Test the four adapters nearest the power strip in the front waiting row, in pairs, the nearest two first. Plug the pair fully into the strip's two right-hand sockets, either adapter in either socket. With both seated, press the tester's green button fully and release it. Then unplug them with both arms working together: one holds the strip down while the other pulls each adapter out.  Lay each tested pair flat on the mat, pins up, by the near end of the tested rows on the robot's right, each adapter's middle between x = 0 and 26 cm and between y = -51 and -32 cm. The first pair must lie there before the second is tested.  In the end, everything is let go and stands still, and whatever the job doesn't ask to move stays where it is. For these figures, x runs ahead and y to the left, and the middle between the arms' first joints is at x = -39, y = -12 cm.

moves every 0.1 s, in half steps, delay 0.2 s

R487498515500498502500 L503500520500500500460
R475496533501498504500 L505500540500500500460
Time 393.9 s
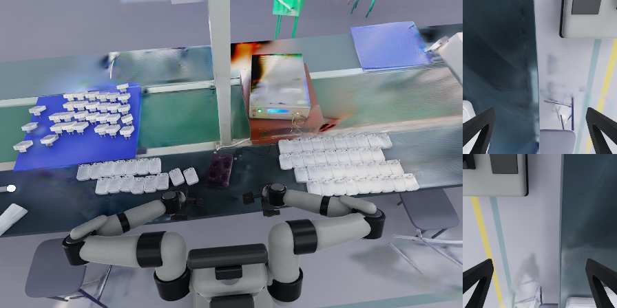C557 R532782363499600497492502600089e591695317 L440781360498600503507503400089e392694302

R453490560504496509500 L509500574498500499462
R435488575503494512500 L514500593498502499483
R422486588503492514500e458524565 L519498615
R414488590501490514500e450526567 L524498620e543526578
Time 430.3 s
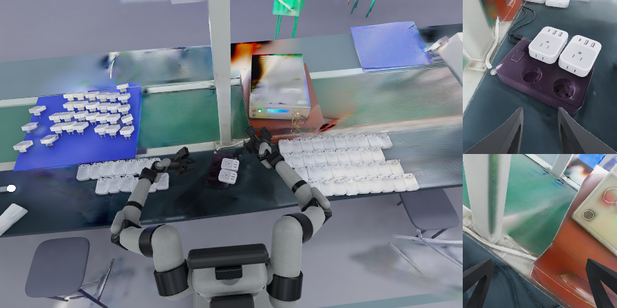C557 R520775458466542584582468548089e566734339 L452786419583551525529500404034e404733321

R494486546
R492482535
R491476523505496503500
R498484511
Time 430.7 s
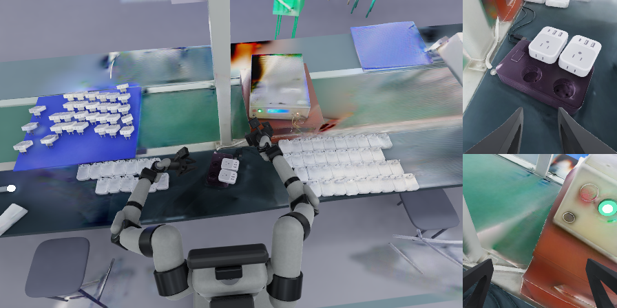C557 R521773468468541585585473545089e559735344 L452786419583551525529500404034e404733321

R500492502
R502496501
R500496502
R500496502
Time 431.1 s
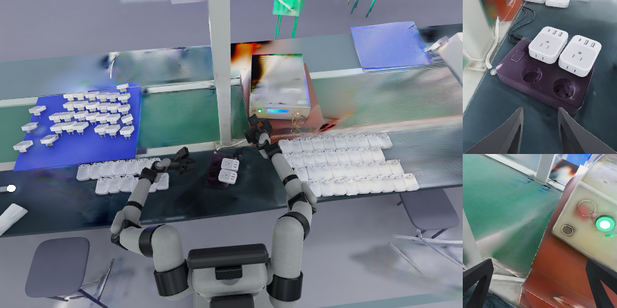C557 R520772468467540585585473546089e557734345 L452786419583551525529500404034e404733321

R502496501
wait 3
R502498510
R500496516
R497490521
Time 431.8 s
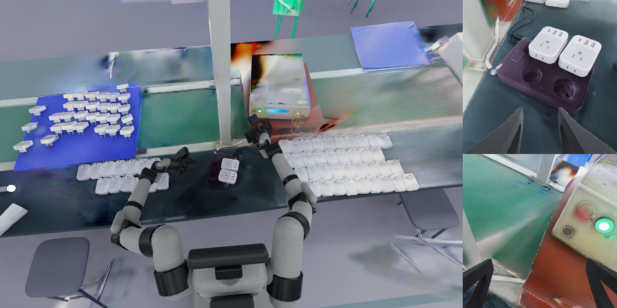C557 R522773469467540585585473545089e556733345 L452786419583551525529500404034e404733321

R485482522
R487484524
R491486523
R490488521
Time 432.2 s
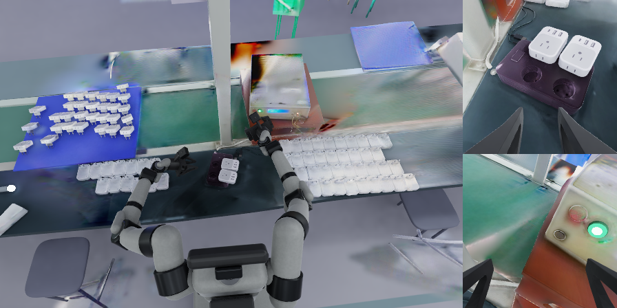C557 R522771473467540586585473545089e553731348 L452786419583551525529500404034e404733321

R489488521
R489488513
R487490505
R490496500
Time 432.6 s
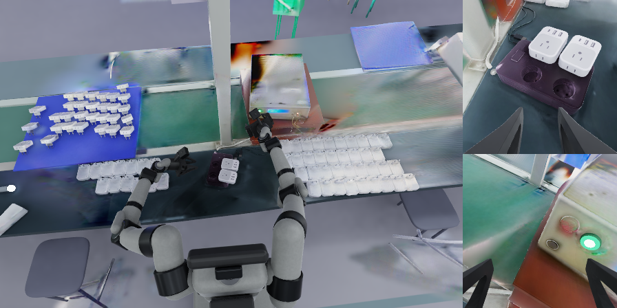C557 R522770477468540586585473545089e548729350 L452786419583551525529500404034e404733321

R490498500
R490496500
R490496500
R496496501
hold
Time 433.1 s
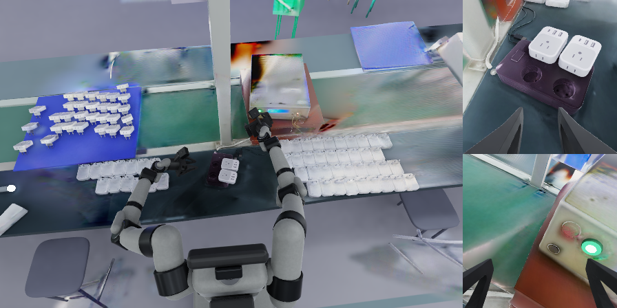C557 R522770477467540586585473545089e547728351 L452786419583551525529500404034e404733321

hold
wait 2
Re498530490
Re488556484
R499510496e479558482
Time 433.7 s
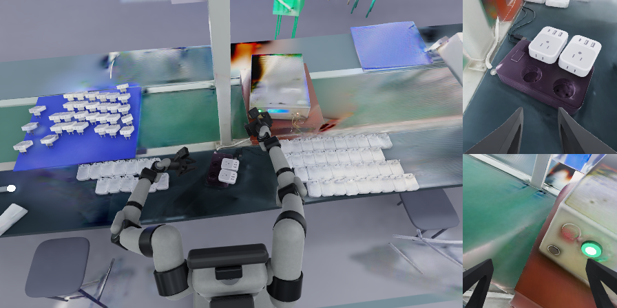C557 R521768477466539586584472546089e547730350 L452786419583551525529500404034e404733321

R500530490
R504518493
R515496503
R514488505
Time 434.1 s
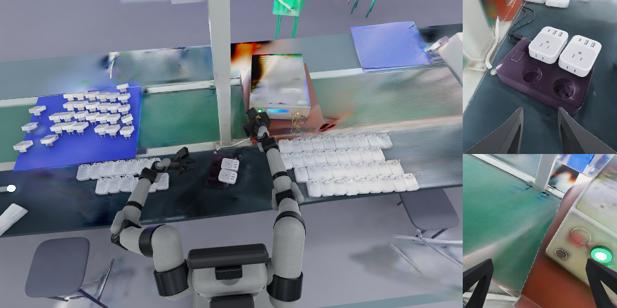C557 R519771476466540585584473547089e545735349 L452786419583551525529500404034e404733321

R509494502
hold
R501506498
R506506499
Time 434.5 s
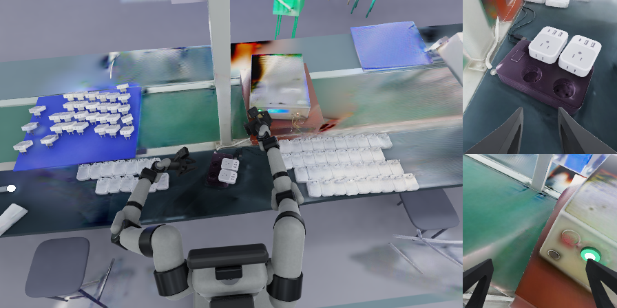C557 R520768477466539586585473546089e545736348 L452786419583551525529500404034e404733321

hold
R500496502
hold
hold
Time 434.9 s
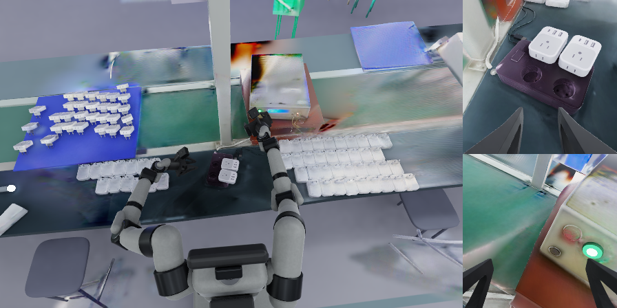C557 R521769477467539586585473545089e545737348 L452786419583551525529500404034e404733321

hold
hold
R499498504
R498498509
R498498509
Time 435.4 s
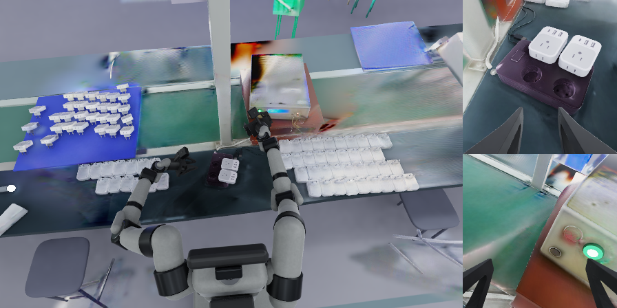C557 R521770477467540586585473545089e544736348 L452786419583551525529500404034e404733321

R496488507
R496488507
R497492505
R497494505
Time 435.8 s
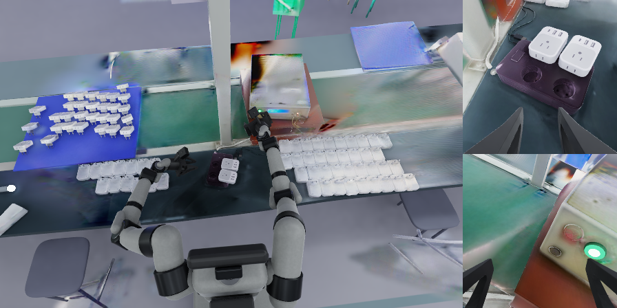C557 R521770478467540585585473545089e543735349 L452786419583551525529500404034e404733321

R497492505
R497492505
R497492505
R499492504
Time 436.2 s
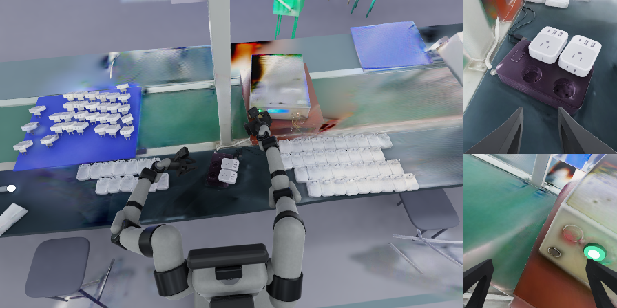C557 R521770478467540585585473545089e542734350 L452786419583551525529500404034e404733321

R499492504
R499492506
R497494505
R499496504
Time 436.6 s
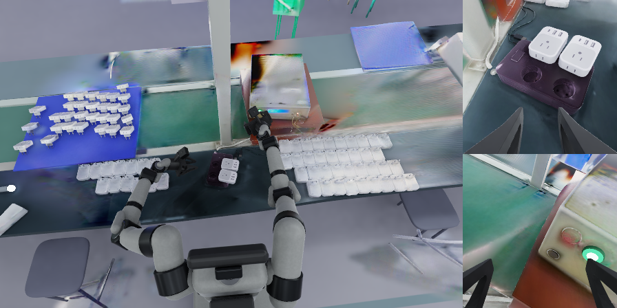C557 R521770479467540585585473545089e541733351 L452786419583551525529500404034e404733321

R499494504
R497494505
R499496504
R499494504
